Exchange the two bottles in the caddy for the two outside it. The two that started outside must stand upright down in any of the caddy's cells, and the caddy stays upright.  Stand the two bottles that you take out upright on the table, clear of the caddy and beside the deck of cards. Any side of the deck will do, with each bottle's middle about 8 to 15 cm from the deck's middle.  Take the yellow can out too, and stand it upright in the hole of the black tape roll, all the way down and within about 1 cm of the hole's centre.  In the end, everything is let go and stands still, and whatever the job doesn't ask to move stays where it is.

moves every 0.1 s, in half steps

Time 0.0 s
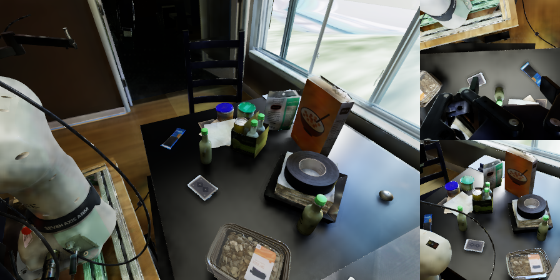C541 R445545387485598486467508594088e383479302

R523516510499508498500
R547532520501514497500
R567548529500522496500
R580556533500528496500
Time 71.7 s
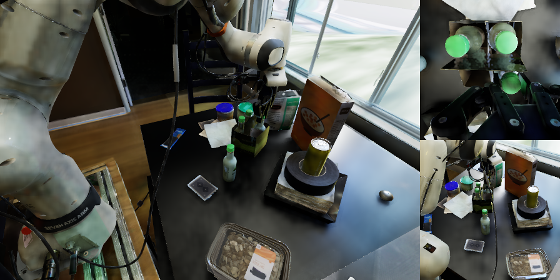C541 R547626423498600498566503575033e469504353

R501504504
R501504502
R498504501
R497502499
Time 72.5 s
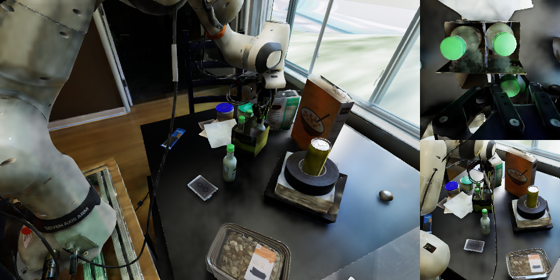C541 R548627423500600500566500575028e469504353

R497492497498500501470
R499492498498500501475
R499476498498500501475
R499458498501500502475
R499432498
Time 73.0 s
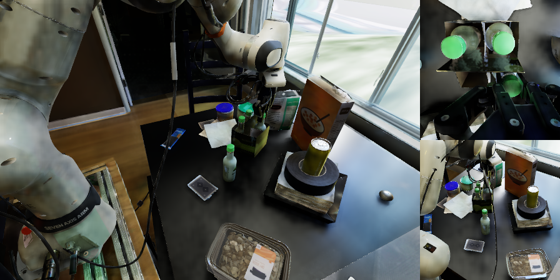C541 R548625423501600500566499575025e468503353

R497410497
R495394498
R493388498
R490388502
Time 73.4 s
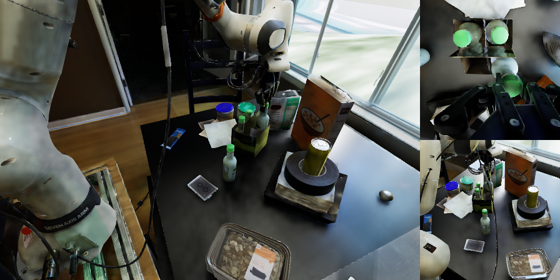C541 R549612422502600499567499575025e464497350

R489390504500500506490
R490378508502500506490
R493364509503498507490
R496360512503498507490
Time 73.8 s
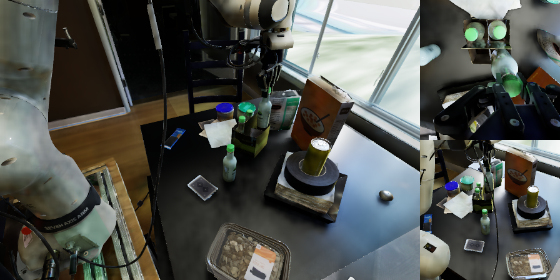C541 R548595421503600498567500574025e459492348

R497362514505498507490
R496404517505496507490
R496446517506496509490
R494480517504494509490
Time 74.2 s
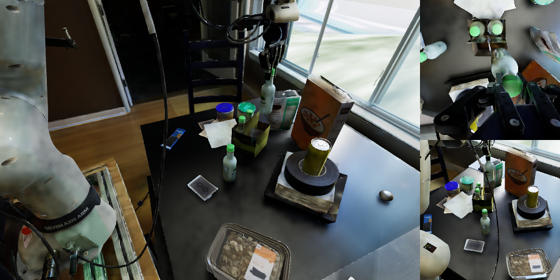C541 R548580421504600498568499573025e456488346

R497496519504494509490
R498498518504494509490
R499498520506494509490
R503496518505494507490
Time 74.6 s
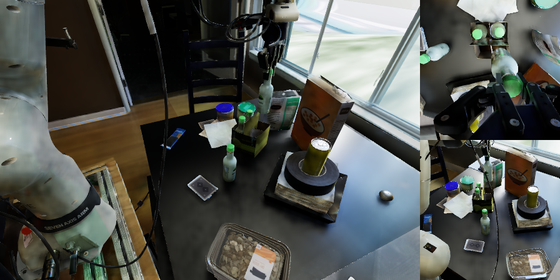C541 R546580421501600498567501574025e456489346

R508496516504496505490
R510496509
R509498505
R504500500
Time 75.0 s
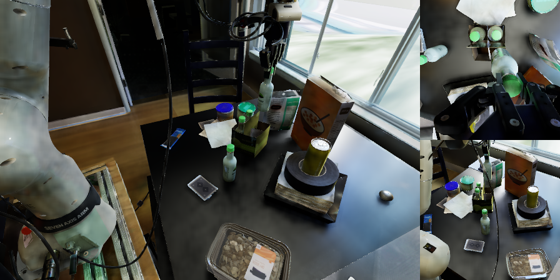C541 R548580423499600500566501575025e458490347

hold
hold
hold
hold
hold
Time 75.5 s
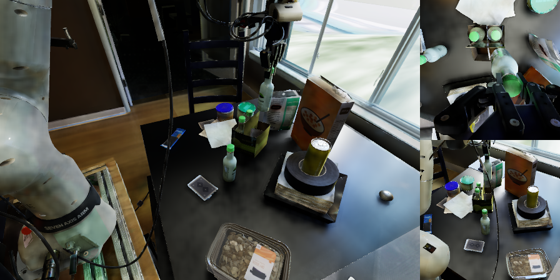C541 R548580423499600500566501575025e458490346

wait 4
R485488489
R473476481
R449474464
R426476448
R431484450
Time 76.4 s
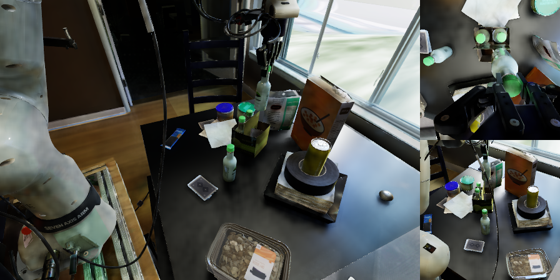C541 R543577420498600499566502575025e454487344

R424494444
R421504441
R418512440502500495490
R413520437504500494490
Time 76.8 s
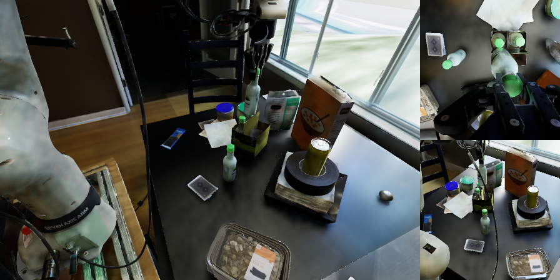C541 R532578413497600498567504575025e446481339

R412522436504500494490
R412524434504500494490
R435516450503500492490
R438522451505498491490
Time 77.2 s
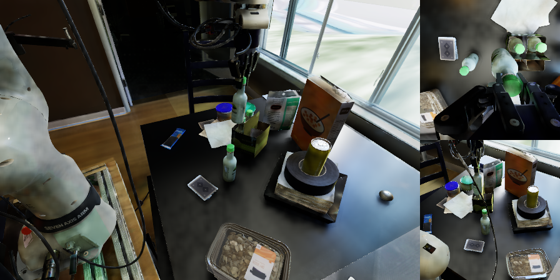C541 R521581406497600497567504574025e436476334

R438528451506498493490
R432536447506498493490
R448526456504500494490
R449532458504500494490
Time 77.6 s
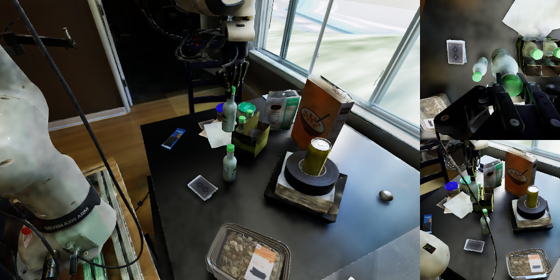C541 R512587400497600497567504574025e430474330

R450540460505500491490
R443552458505498491490
R445566459506498493490
R450574461504498494490
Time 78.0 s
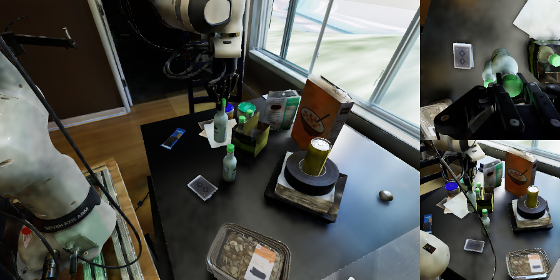C541 R505595395497600498567504574025e426473328

R459578467504500494490
R472584477504500494490
R484588487504500494490
R496584495504500494490
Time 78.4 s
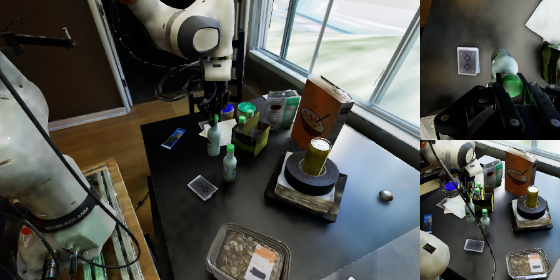C541 R499607391497600498567503575025e427473329

R503588501504500494490
R508592503502500495490
R512584504502500493490
R512574504502500493490
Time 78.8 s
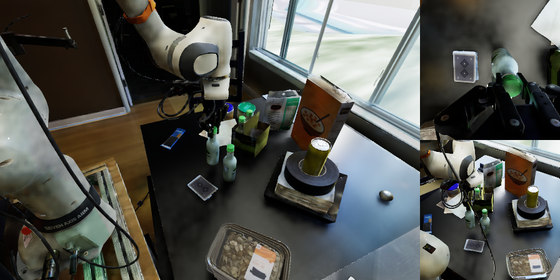C541 R498620391497600499566502575025e435475333

R512560504502502493490
R512546502502502493490
R512534502500502494490
R513526499500502494490
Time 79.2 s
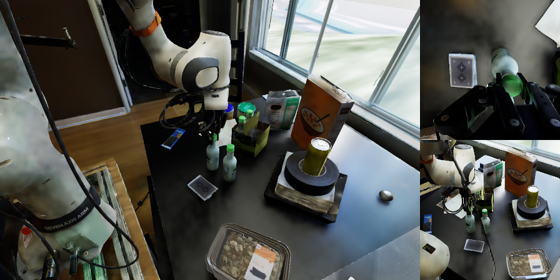C541 R498627391497600499566503575025e440478336

R513516501502502493490
R514510503502502493490
R514506503502502493517
R513504501502502493517
